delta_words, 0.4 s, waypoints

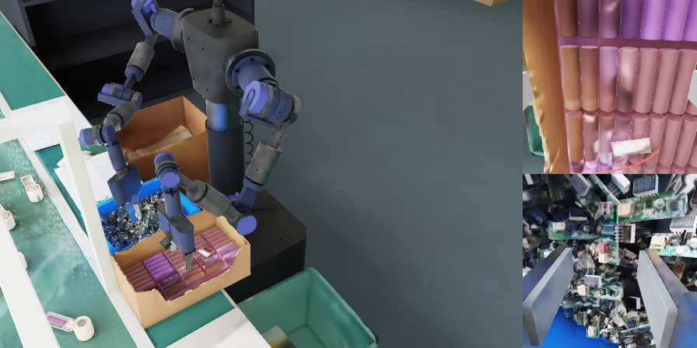R -440 1220 1281, 20 93 -29, 17 26 95, 38. L -253 1188 1063, 0 100 -3, -61 3 80, 90. Camera 1324, 0 63 78, 100 0 0

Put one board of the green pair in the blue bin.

R left 3 up 12 away 5 close 1 L left 2 away 1
